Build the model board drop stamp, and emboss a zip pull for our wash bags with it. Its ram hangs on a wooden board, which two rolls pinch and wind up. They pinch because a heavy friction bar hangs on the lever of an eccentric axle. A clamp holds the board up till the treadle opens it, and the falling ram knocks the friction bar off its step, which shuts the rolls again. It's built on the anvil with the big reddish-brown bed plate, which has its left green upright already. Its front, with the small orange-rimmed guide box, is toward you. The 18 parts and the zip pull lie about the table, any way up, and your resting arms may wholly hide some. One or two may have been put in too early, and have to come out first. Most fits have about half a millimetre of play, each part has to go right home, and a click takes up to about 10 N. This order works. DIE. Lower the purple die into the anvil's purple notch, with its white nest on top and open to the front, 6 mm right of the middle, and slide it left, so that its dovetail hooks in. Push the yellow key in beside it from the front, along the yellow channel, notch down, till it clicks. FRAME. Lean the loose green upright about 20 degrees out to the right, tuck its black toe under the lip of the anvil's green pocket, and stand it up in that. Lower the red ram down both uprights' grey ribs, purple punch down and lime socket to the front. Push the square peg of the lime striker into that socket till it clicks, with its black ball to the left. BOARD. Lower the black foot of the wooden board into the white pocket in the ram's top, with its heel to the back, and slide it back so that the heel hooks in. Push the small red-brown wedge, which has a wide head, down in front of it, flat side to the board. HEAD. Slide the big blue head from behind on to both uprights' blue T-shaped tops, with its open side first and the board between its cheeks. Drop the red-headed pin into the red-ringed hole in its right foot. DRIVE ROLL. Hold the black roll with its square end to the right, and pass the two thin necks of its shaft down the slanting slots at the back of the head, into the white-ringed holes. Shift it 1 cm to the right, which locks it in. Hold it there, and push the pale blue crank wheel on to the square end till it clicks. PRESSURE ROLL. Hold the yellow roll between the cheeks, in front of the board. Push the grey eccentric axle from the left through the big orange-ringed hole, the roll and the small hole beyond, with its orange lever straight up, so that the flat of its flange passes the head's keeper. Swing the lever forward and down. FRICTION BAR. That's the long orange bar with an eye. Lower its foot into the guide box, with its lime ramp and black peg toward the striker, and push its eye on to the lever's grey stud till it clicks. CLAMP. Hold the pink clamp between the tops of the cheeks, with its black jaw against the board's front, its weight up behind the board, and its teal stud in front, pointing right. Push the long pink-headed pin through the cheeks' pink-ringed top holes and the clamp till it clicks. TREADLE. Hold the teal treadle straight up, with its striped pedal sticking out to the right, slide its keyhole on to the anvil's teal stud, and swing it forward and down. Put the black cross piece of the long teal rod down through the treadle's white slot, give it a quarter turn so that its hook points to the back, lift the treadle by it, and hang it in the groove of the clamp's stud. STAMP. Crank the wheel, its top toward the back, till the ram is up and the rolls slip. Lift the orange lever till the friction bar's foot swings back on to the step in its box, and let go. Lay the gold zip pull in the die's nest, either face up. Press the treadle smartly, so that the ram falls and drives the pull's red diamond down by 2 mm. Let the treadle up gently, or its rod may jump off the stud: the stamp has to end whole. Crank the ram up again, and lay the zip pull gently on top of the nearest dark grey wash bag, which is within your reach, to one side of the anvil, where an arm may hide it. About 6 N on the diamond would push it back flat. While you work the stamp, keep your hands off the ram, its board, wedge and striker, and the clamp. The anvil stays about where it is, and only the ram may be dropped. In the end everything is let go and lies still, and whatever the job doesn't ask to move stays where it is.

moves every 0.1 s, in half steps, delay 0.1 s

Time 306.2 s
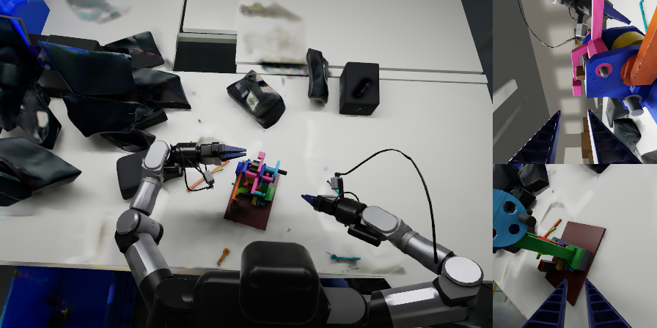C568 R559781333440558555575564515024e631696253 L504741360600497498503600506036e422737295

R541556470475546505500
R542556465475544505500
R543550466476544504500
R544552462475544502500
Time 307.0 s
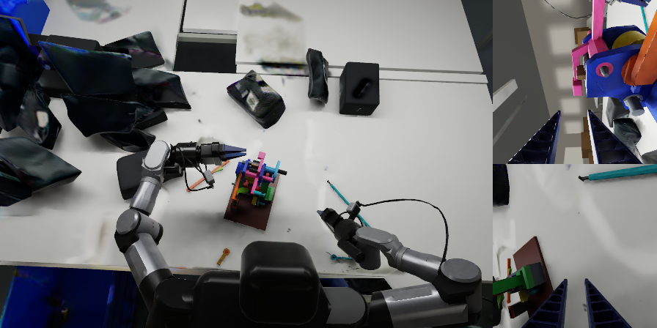C568 R578802320478578559559559444024e631696251 L505741360600497498503600506036e422737295

R546536451471540493500
R544532450471538493500e502512501
R543528445471538493500e503512499
R544526443471540493500
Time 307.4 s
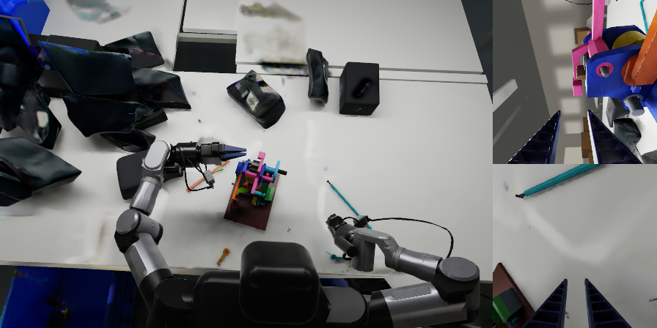C568 R588809310498589545540542419024e631697252 L505741360600497498503600506036e422736295

R543518437470540490500 Le496490502
R543512435469538489500 Le496490502
R538504431470538490500
R538498427472538489500
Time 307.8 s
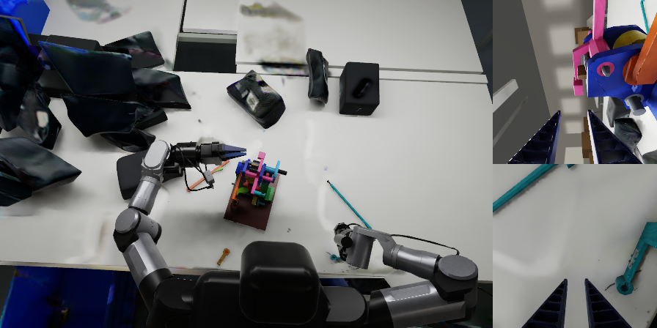C568 R597813295514597521516519403024e631698253 L505741361600497498503600506036e422735295

R531496430474532488500
R524494437478526490500
R513500454484516495500
R508506469492510497500
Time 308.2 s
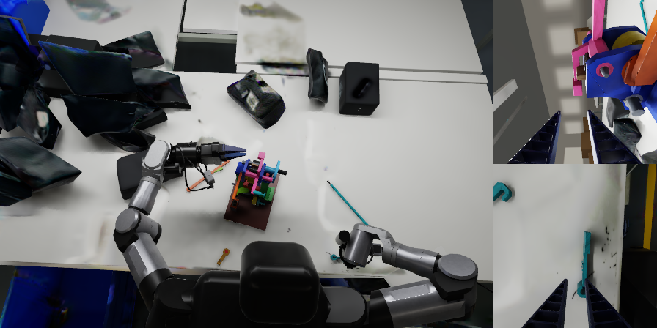C568 R603812282523597500495501400024e631698254 L505741360600497498503600506036e422735296

R505506482497504498500
R502504489
R501502496
R501500496
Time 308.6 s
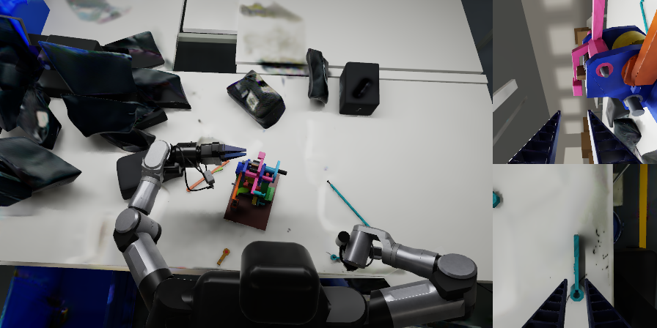C568 R603813279524597498492500400024e631698254 L505741360600497498503600506036e422735296

R501500496
R501500496
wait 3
R500510500501502498500
R500518500502502497500
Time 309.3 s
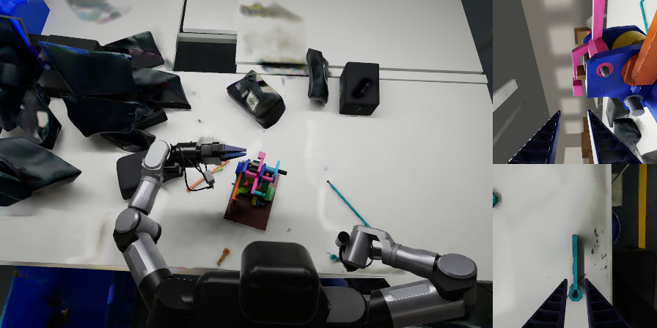C568 R603813279525597498492500400024e631699255 L505741360600497498503600506036e422735296

R504526498
R508528498
R507528500
R507522500
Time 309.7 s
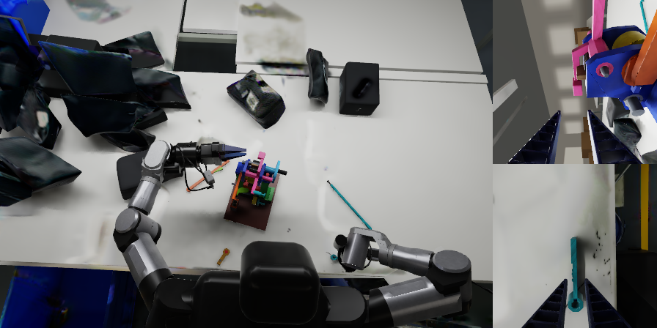C568 R604818279526597498491500400024e631702257 L505741360600497498503600506037e422735296

R506518499
R504516501
R502510501
R503510502e503514495
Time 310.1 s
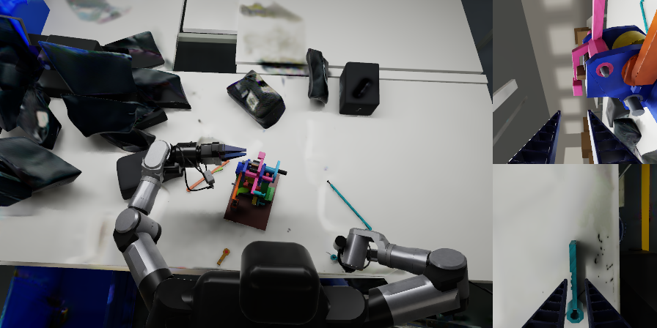C568 R605821278526597498491500400024e631704257 L505741360600497498503600506037e422735296

R503512502e503516495
R503512502
R502508504500498500476
R501504503500498500476
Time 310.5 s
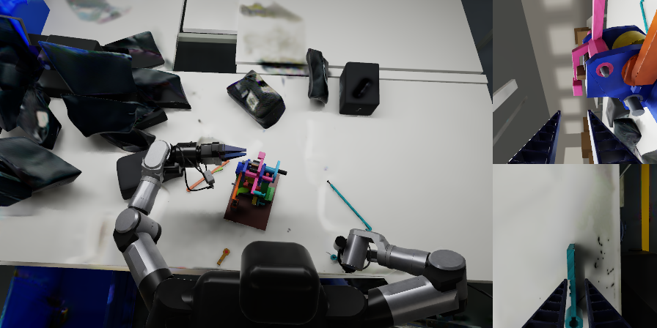C568 R606824278526597498491500400018e631706257 L505741360600497498503600506037e422735296

R501500503500500500488
R498500503500500500494
R498500503500500500494
R501500503500500500494
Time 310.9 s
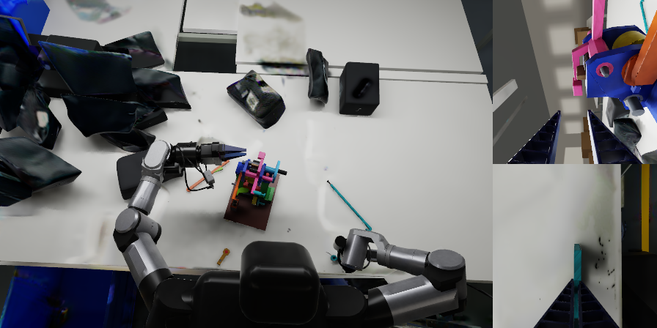C568 R606824278526596497491500400007e631706257 L505741360600497498503600506037e422735296

hold
hold
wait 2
R499486502
R499472502
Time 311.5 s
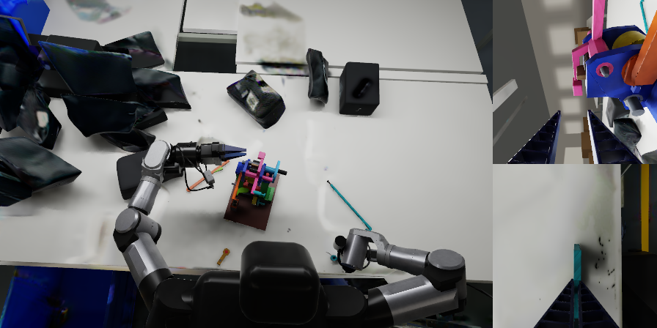C568 R606824278526596497491499400007e631705257 L505741360600497498503600506037e421735295

R493462526505484503494 L478504497492498497500
R487460549510470507494 L456508495484494495500
R479466565515458510494 L445518481478494493500
R477474568515452510494 L449522469473496490500
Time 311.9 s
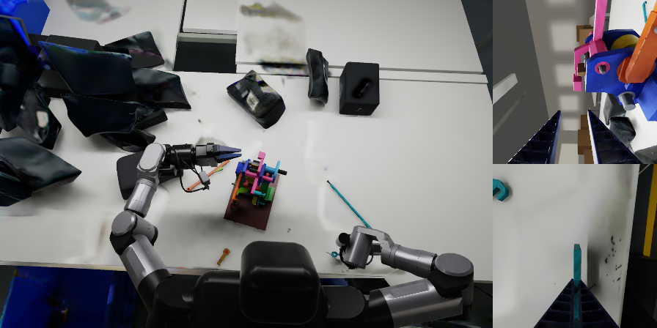C568 R605817284523597505506503400007e631701254 L499741360600494501506600499037e418736293

R474484569515450510494 L457528460472498489500
R474492569516450508494 L462532456472498489500
R475494567517450506494 L472542455472498489500
R473496564517450506494 L481550456470498490500
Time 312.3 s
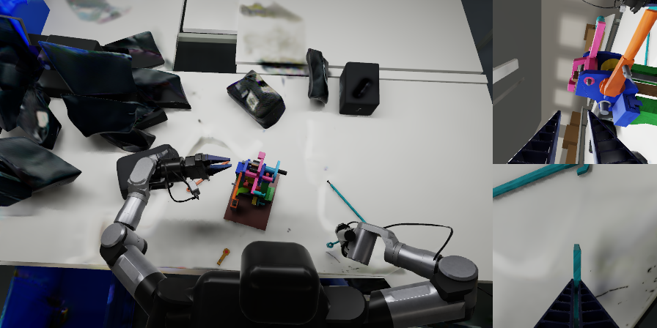C568 R599814298511597522542515410007e631699253 L490747352599487505514597480037e411741284

R471496562519452508494 L499564461470494490500
R471496560520452506494 L513574465470492490500
R468494556522452503494 L521578464468492491526
R465494554522452503494 L520572465468492491526
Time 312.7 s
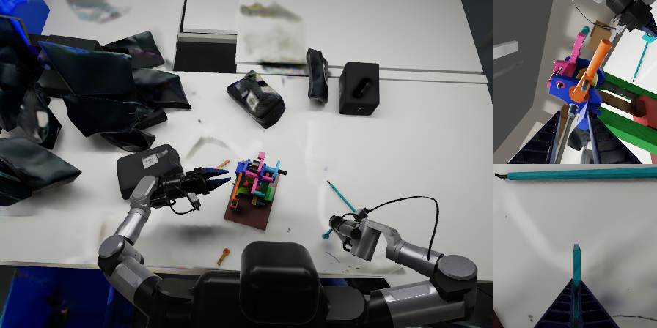C568 R592813310496593537570529435007e631699254 L490760345597482513522589461042e408747275

R463494553523454501494 L520566463469492489515
R463494553526456500494 L522562459469492489500
R459494548526454500494 L531546456472492489500
R459494545529456500494 L541534452473494487500
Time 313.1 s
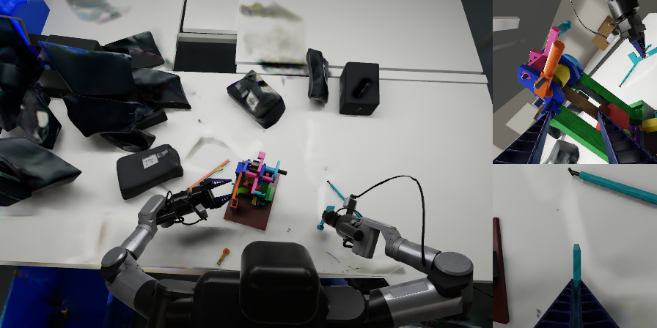C568 R584811322480585549587539469007e631702256 L495773339595479524531577445062e408754266

R457492544530458498494e503534499 L552522457474496485500
R455492540533460497494 L558516466474494485500
R454486542535462497494 L560506474474494485500
R453488536534462496494 L557502478471494486500
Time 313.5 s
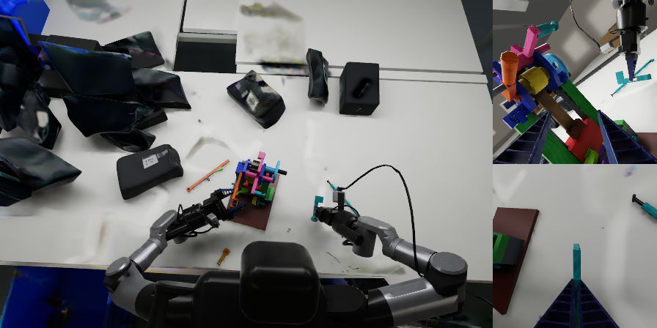C568 R575809331464572559592539507007e631708256 L505777332591476532540563433062e410760258

R454484534535462497494 L555500478473494487500
R456484531538464496494 L557500475473494487500
R459480523541468496494 L554500476473492487500
R458476520541470496494 L551496476474492485500
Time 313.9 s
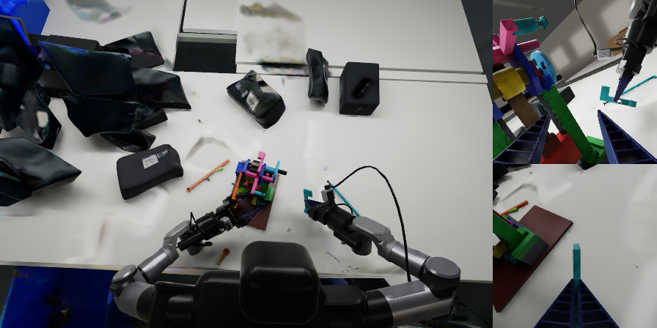C568 R564806337449557564586529543007e631719252 L516778328587475542549545425062e415765252

R465474513544474495494 L549496477473494487500
R467470510548476496494 L549496477473494487500
R473468497547482497494 L547494478474494488500
R478462493547484497494 L546494477473494490500
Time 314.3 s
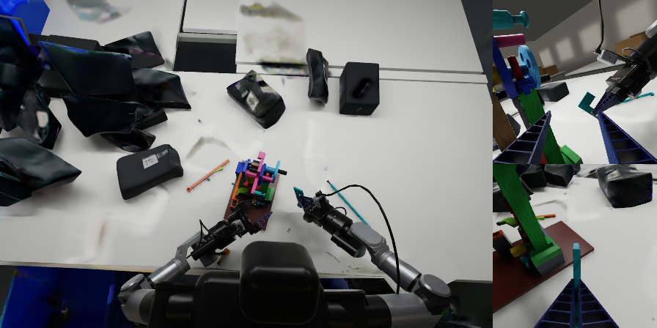C568 R555800339436536568575507566007e628736242 L526778324583477551556525421062e421770245

R482460484550488497494 L543494478473494490500
R485458479553490496494 L541492477474494488500
R487458468550494497494 L537492479476494489500
R490454467551496495494 L536492481475496491500
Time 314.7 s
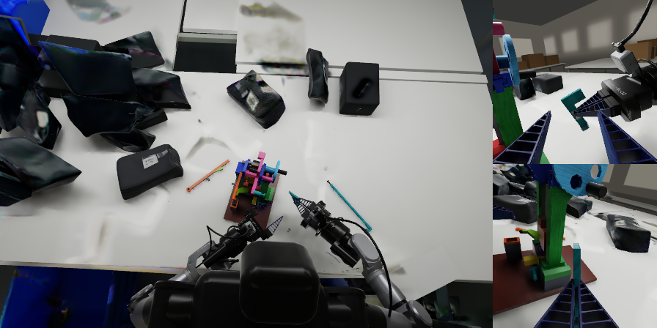C568 R550791335429512570567479571007e618752226 L535777320579482558560506420062e428774237

R493460467545498496494 L531492482477496492500
R498466470540502497494 L527492484481496492500
R498476477527502499494 L518494490487498494500
R499484483517502499494 L512496493491498496500
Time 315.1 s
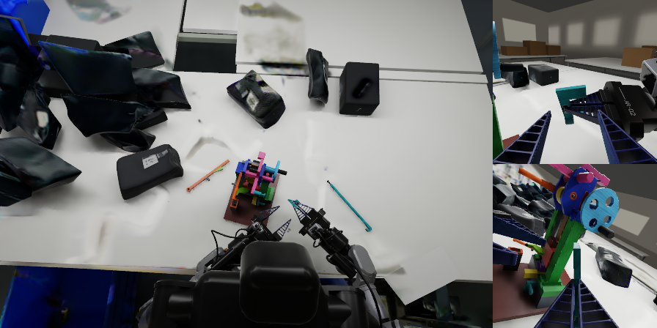C568 R547783328428492569565456562007e606761215 L541776317577487562562492422062e435776230

R502492494508502498494 L505498496
hold
hold
hold
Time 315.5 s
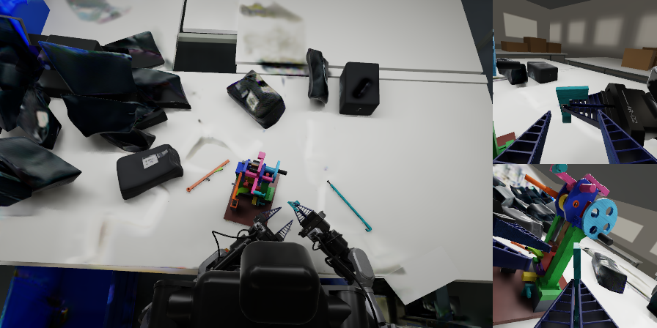C568 R547782327429489569565452559007e603762213 L542776316576488563562489423062e437776229

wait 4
L505498508
L509496515498500499500
L517494521
L519496522
L519498519
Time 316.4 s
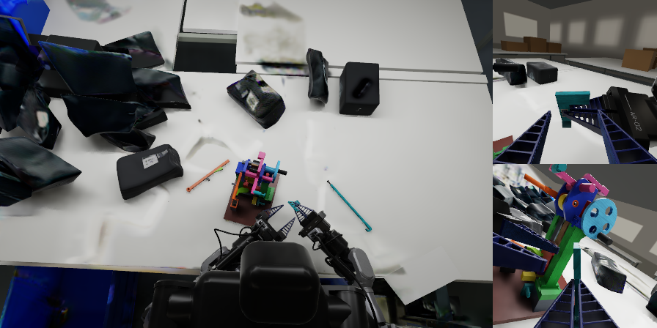C568 R548781327429489569565452559007e603762213 L544775319576488563562488423062e439777230

L515500517
L513500513
L511498512
L508500510
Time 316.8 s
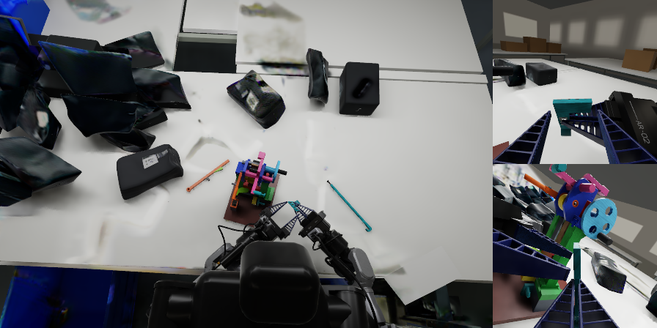C568 R548781327429489569565452559007e603762213 L548774322576488563562488423062e443778233

L508500510
L510500511
L508498510
L503500507500500500460
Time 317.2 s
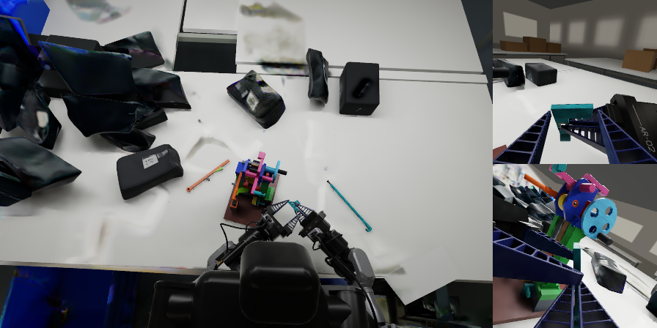C568 R548781327429489569565452559007e603762213 L549774323576488563562488423062e444778235

L499502504500500500460
L501502503500500500460
L502502501500500500460
L502502501500500500460
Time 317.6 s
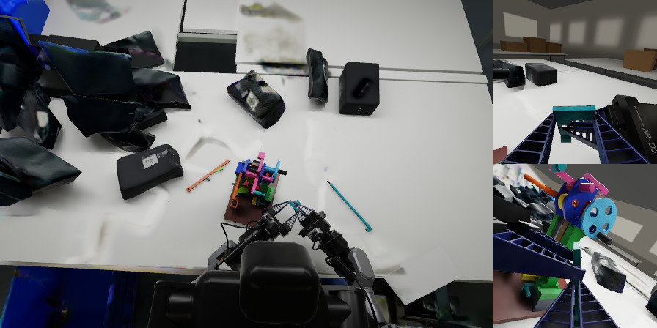C568 R548782327429489569565452559007e603762213 L550774324576488564562488423047e445778235

L500500500500500500460
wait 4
R500498500500500500515
R500498500500500500515
R500500500500500500511
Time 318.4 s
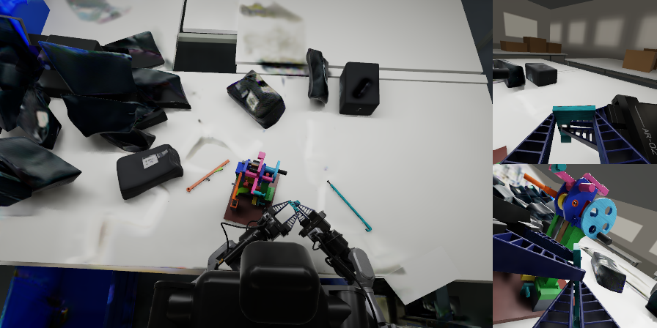C568 R548781327429489569565452559014e603762213 L550774324576488564562488423047e445778235

hold
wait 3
R519504481
R538508463
R548510455
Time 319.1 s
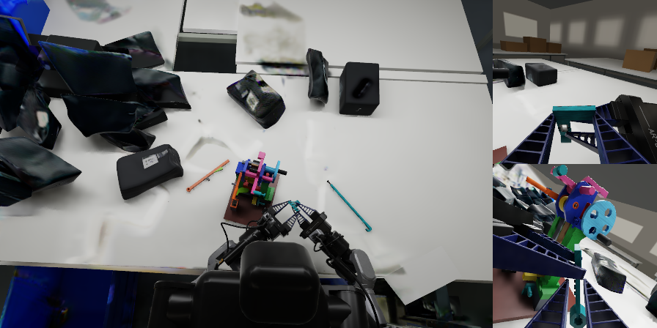C568 R549781324429488569565452559020e604761211 L550774324576488564562488423047e445778235

R547510457
R544528469500502488500 L502504497497512508490
R542548480503504478500 L504510493494524517490
R538560482505502467500 L511504483493530526490
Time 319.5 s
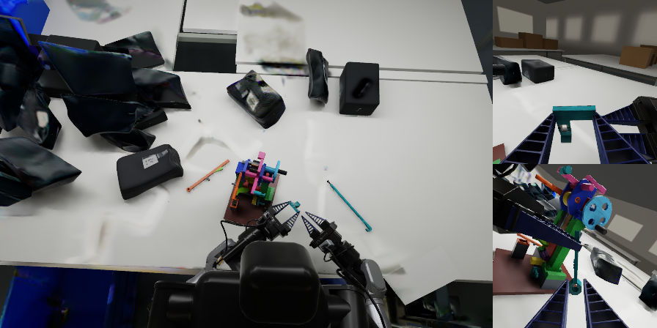C568 R558786317429492570563448558020e605757206 L550776323580493559558488420047e441778240

R537566479506502461500 L519498472491534532490
R522556481513498458500 L513496477484524535490
R505548482516496458500 L504498491481514540490
R492534487519494460500 L493502503479496536490
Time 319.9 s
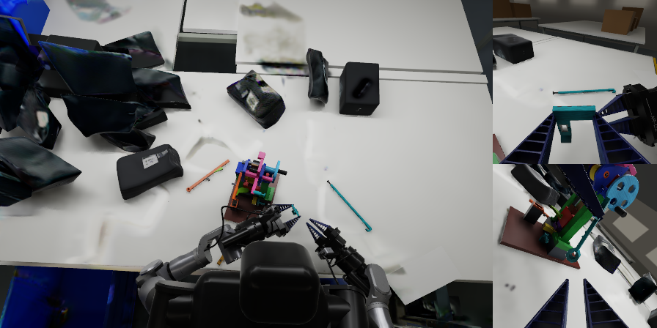C568 R564798313428507569545429554020e605756204 L552778319588520543545491411047e433773258

R483524489521492461500 L485502516483482537490
R482518491521490464500 L482504517488470530490
R483518489520488465500 L478500524494462524490
R483518489520488465500 L476506525501458517490e557508501
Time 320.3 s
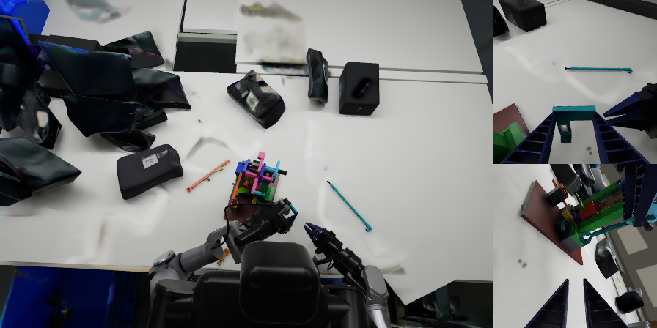C568 R561804310428518567519412544020e604756203 L548780323572546552561494421047e443774265

R483518489522490466500 L478502531508456510490e546502503
R485518490521490468500 L478508531514456504490
R485518490520490470500 L477516528518458498490
R490510493513492480500 L477542514511468498490e504506479
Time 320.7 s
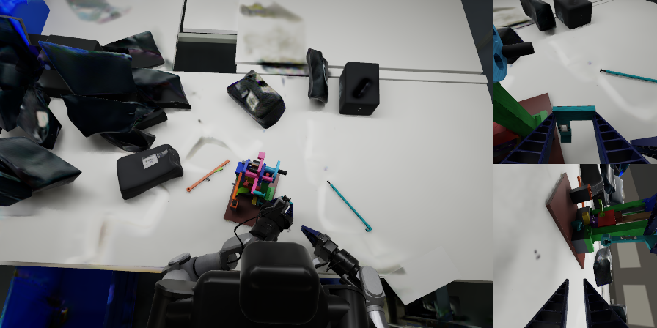C568 R559808308428526564492405530020e603756202 L542780331548544576584502446047e453776263

R492506495508496488500 L482558502504478501490e491500496
R497502498505498492500 L481556504502484504490
R497502498 L483554501501488503490
R497502498502498497500 L480548501501488498490
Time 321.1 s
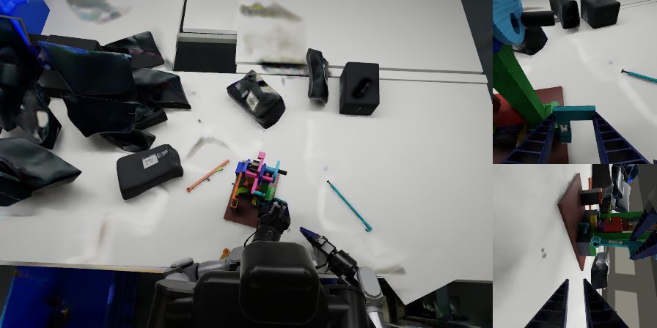C568 R558809307429529564484405525020e602756201 L537790332535540585592503461047e453777259

R497502498503498495500 L482544502499488497490e489498502
L483530508501488496490e491496513
R496500499502498497500 L487514513505490496490
L492506509502492497490
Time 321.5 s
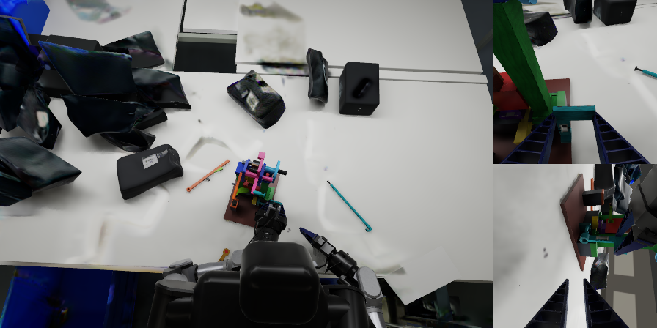C568 R558810307429530564481405524020e602756201 L534796333528539588595500469047e452777258

L494506506501494498490
L498502503e497496515
L497504501e495496516
hold
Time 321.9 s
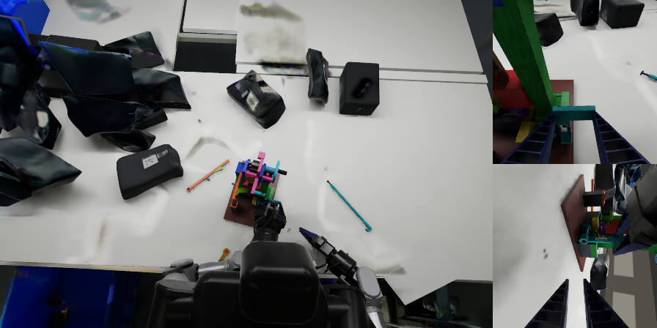C568 R557810307429530564480405523020e602756201 L533797334526537589596499473047e452777259

hold
hold
L493500503
L488500504
L486498503501502498490
